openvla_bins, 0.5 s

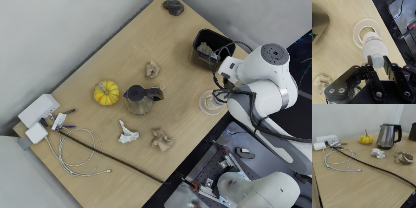R 288 -45 854, -2 23 97, 23 95 -22, 27. Camera 1069, 0 -22 -98

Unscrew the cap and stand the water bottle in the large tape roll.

128 128 128 128 128 128 1
